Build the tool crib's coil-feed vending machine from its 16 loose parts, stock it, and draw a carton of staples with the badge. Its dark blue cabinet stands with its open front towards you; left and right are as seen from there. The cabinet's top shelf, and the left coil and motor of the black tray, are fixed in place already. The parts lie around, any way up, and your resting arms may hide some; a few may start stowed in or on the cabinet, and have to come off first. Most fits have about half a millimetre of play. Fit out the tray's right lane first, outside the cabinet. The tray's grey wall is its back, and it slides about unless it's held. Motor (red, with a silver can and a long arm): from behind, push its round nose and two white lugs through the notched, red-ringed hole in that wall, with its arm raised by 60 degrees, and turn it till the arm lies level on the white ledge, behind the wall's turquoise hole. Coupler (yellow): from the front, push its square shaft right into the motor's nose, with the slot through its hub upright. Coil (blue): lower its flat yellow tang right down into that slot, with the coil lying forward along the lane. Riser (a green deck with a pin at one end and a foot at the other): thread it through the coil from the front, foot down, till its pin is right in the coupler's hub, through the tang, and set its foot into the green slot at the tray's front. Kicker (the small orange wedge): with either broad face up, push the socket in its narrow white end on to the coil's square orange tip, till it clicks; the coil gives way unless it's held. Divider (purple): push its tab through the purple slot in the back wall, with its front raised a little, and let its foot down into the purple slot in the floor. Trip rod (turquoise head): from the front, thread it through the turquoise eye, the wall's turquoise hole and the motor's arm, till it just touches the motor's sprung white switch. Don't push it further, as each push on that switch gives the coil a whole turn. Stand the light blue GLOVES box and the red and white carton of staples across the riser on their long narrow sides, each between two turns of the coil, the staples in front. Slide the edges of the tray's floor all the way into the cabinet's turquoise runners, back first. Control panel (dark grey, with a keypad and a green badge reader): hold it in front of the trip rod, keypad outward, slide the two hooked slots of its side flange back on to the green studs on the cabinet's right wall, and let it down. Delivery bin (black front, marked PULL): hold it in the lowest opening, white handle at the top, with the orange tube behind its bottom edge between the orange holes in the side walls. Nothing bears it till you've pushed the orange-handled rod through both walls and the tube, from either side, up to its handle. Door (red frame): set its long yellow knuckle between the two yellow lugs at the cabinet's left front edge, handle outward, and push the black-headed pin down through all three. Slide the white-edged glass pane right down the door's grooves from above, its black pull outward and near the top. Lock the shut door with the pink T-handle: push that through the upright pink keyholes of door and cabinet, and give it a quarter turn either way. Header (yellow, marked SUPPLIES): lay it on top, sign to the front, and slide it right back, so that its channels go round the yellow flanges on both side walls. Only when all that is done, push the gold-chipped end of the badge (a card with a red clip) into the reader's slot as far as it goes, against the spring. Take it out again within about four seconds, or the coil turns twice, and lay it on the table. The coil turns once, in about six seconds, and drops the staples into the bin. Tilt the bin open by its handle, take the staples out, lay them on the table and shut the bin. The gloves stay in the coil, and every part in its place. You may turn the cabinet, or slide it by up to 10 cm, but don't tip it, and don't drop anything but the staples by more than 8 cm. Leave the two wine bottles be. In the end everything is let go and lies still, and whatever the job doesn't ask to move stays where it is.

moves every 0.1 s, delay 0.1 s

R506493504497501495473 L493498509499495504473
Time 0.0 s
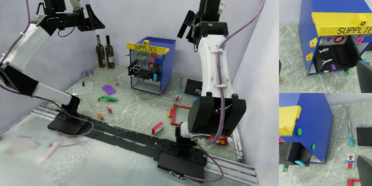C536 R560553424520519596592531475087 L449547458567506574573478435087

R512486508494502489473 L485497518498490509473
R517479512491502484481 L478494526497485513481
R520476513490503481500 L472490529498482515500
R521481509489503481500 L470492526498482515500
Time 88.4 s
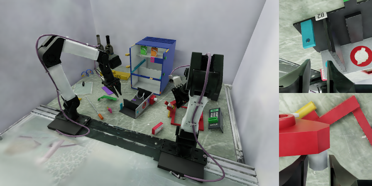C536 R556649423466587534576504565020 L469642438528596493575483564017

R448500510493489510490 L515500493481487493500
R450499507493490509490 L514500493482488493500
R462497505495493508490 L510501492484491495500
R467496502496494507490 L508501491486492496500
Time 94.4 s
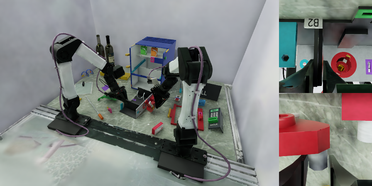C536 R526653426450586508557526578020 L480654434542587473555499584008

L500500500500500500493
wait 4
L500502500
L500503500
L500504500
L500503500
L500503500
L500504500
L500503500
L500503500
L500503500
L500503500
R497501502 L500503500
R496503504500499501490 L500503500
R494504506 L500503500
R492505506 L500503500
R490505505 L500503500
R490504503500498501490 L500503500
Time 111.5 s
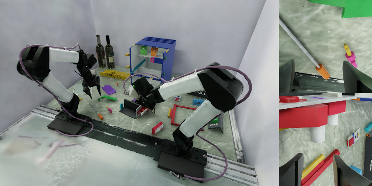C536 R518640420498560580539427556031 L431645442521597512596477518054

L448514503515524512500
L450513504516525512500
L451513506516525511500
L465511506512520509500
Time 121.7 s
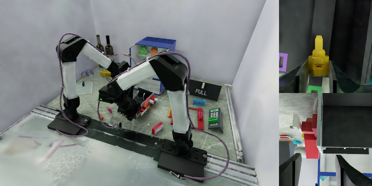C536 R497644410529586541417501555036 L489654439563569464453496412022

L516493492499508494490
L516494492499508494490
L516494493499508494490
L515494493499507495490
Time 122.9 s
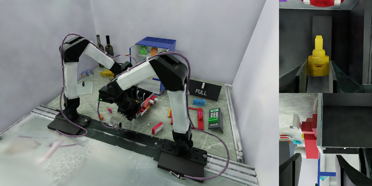C536 R497644410529586541417501555036 L495652436563565458445500417022

L499500498
L498501499
L498501499
hold
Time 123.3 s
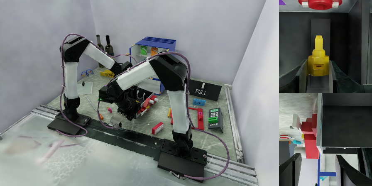C536 R497644410529586541417501555036 L495652436563564456444499417022

hold
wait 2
R503506504
R505511508501500501500
R507515510
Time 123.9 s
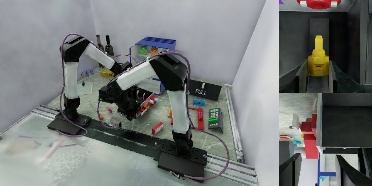C536 R496645410528586541417501555036 L495652435563564456444498417022

R507512509
R505510509
R503509508
R504511507
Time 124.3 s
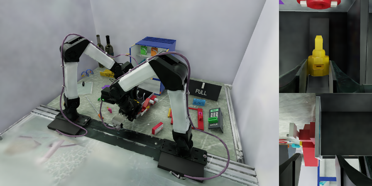C536 R497648412527587542417499555036 L495652435563564456444498417022

R506512506
R506511506
R506511506
R505509506
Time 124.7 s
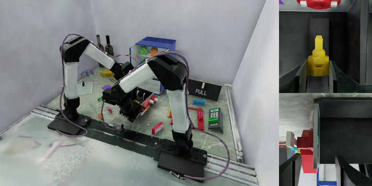C536 R498651413527587542417499555036 L495652435563564456444498417022

R505507505
R505504503
R505503502
R505502502
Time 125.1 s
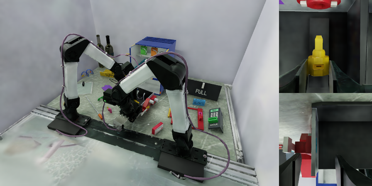C536 R498652414527587542416499555036 L495652435563564456444498417022

R505502502
R504502502
R503501501
hold
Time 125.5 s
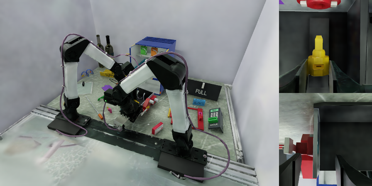C536 R499652414527587542417500555036 L495652435563564456444498417022

hold
hold
hold
R500500500500500500464
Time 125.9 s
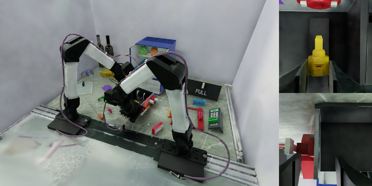C536 R499652414528586542416500555036 L495652435563564456444498417022

R500500500500500500464
R500500500500500500477
R499500500500500501492
R499500500500500501492
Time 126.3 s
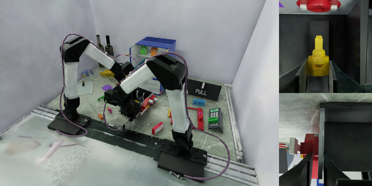C536 R500652414528586542416501555010 L495652435563564456444499417022

R499500500500500501492
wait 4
R499502500
R499504500
R499504500
R499504499
R499504499
R499504499
R499504499
R499504499
R499504499
R499504499
R499504499 L504500498501500501490
R499504499 L507500496502500502490
R499504499 L509499495503500502490
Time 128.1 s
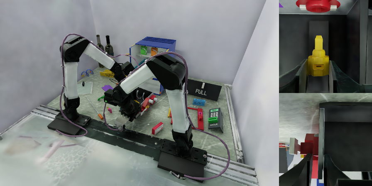C536 R500652414528586543416500555010 L495653435562565456444498417022

R499504499 L508498498
R499504499 L509497501503499500490
R499504499 L510496501503498500490
R499504499 L513496500503499500490
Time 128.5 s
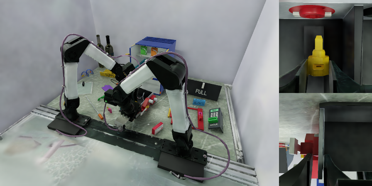C536 R500652414528586543416500555010 L496653433560567457444498417022

R499504499 L513495499503499500490
R499504499 L511496501
R499504499 L508497503
R499504499 L506497505
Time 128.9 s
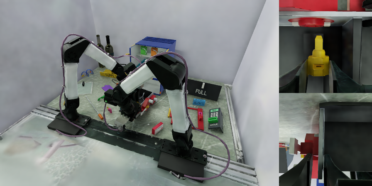C536 R500652414528586543416500555010 L498653431560569459444498417022

R499504499 L506497505
R499504499 L506496504
R499504499 L506496504
R499504499 L506497504
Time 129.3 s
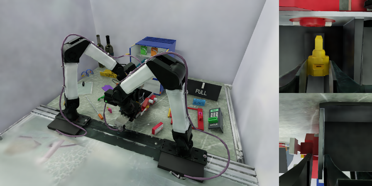C536 R500652414528586543416500555010 L498653432560569459445498417022

R499504499 L505498503
R499504499 L503499501
R499504499
R499504499
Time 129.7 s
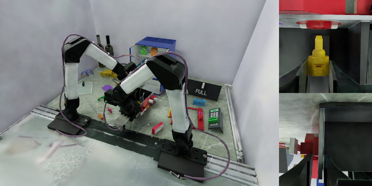C536 R500652414528586543416500555010 L499652433561569460445500417022

R499504499
R499504499
R499504499
R499504499 L502499499
R499504499 L505499498
R499504499 L505500498
R499504499 L507500498
R499504499 L507501498
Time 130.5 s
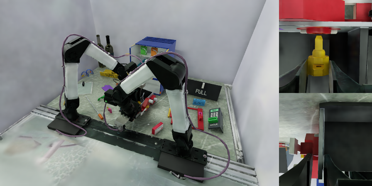C536 R500652414528586543416500555010 L501652432561569460444501417022

R499504499 L506502499
R499504499 L504501500
R499504499 L502501501
R499504499
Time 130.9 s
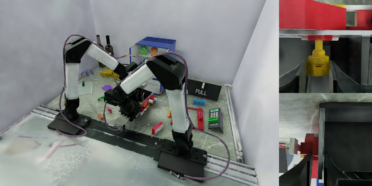C536 R500652414528586543416500555010 L502652431561569460444500417022

R499504499
R499504499
R499504499
R499504499
R499504499
R499504499
R499504499 L500500499
R499504499 L501500497500501499490
R499504499 L501500496
R499504499 L501500494
R499504499 L501500495
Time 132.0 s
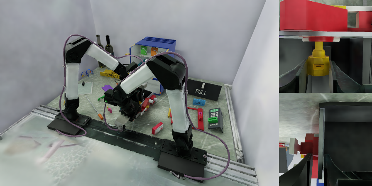C536 R500652414528586543416500555010 L503652431561569460444500417022

R499504499 L500501496
R499504499 L499501497
R499504499 L498501497
R499504499 L498501497
R499504499 L498501498
R499504499 L498501498
R499504499 L498501498
R499504499 L498501498
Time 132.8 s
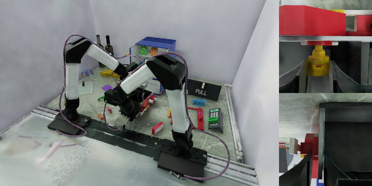C536 R500652414528586543416500555010 L503652431561568460444501417022

R499504499 L498501498
R499504499 L498500498
R499504499 L498500498
R499504499 L498499499
